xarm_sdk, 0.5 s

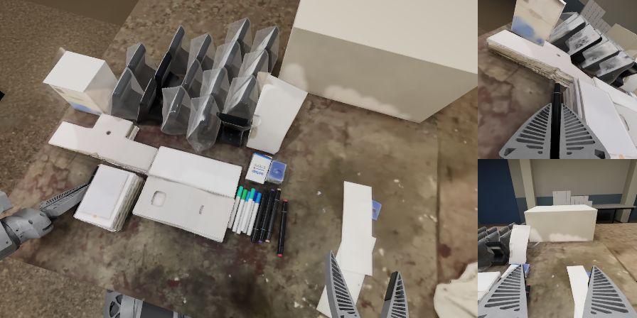R 329 -458 224, 87 -32 -37, -36 -93 -4, 119. L 570 187 25, 64 -55 -54, -28 -82 49, 14. Camera 386 -205 710, 34 -7 -94, -8 -100 5
right.set_servo_cartesian([328.9, -458.3, 224.3, -173.1, -68.1, -27.4])
right.set_gripper_position(843)
left.set_servo_cartesian([569.7, 186.9, 25.3, 137.5, -43.0, 13.0])
left.set_gripper_position(96)

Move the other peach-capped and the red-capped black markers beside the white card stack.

right.set_servo_cartesian([329.0, -458.3, 224.5, -173.0, -68.1, -27.5])
left.set_servo_cartesian([571.9, 187.0, 27.2, 137.5, -43.0, 13.0])
left.set_gripper_position(203)
